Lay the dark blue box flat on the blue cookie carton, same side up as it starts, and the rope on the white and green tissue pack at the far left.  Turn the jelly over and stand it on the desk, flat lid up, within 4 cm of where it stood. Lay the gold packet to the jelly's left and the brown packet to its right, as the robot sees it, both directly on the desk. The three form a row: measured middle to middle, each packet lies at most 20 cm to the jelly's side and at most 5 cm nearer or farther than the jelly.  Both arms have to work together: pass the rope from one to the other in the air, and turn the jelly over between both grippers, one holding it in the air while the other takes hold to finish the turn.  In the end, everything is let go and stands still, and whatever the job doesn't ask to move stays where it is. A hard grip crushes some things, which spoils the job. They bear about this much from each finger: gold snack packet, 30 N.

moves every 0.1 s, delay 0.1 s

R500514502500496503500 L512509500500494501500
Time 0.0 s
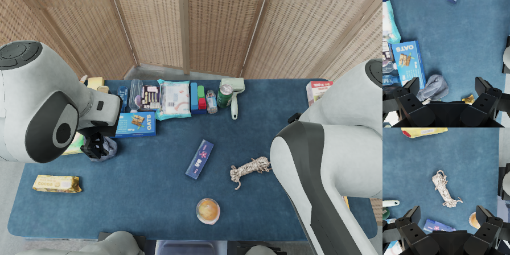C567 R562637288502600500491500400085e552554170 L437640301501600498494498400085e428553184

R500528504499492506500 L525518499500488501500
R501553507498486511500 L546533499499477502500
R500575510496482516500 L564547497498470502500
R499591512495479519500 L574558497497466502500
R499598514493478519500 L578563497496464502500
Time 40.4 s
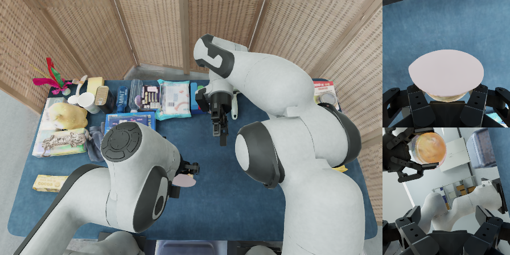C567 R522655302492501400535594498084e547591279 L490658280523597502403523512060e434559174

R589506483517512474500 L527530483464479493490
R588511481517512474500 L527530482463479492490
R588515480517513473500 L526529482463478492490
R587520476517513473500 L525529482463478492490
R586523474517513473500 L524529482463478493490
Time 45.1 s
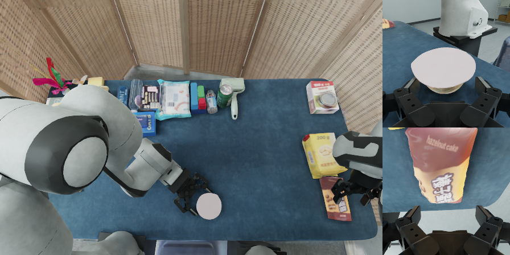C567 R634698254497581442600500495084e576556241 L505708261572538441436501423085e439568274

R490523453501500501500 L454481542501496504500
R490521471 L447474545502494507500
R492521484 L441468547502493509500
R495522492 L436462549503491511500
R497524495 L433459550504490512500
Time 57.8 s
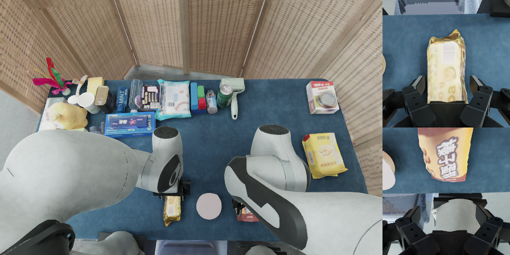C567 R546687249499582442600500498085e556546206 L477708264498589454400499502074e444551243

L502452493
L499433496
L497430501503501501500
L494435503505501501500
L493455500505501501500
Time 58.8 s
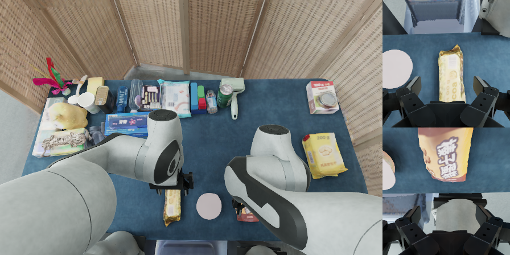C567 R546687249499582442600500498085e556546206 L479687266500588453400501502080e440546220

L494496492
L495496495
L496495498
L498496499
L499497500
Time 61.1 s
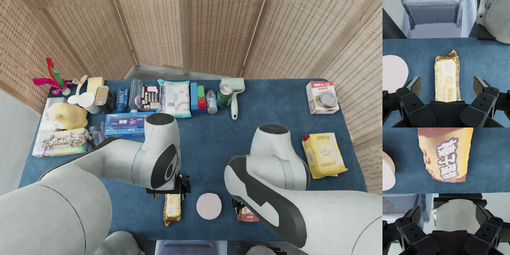C567 R546687249499582442600500498085e556546206 L477686263499588453400500502080e439546217

L502499503
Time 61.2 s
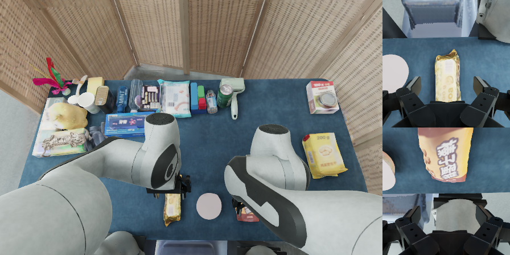C567 R546687249499582442600500498085e556546206 L477686263499588453400500502080e439546217

done
